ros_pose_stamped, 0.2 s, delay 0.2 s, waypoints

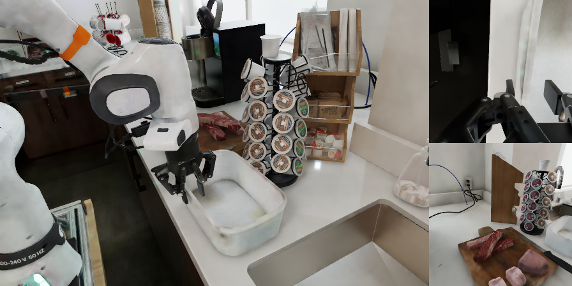R 343 -55 86, 5 -2 -100, 100 6 5, 40. Camera 199 -550 512, 34 80 -50, 90 -43 -8
pose: {position: {x: 0.3434, y: -0.0552, z: 0.0859}, orientation: {x: 0.685, y: 0.728, z: 0.010, w: 0.027}}
gripper: {position: 0.0397}

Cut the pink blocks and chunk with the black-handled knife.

pose: {position: {x: 0.3473, y: -0.0249, z: 0.1510}, orientation: {x: 0.554, y: 0.833, z: 0.006, w: 0.022}}
gripper: {position: 0.0448}
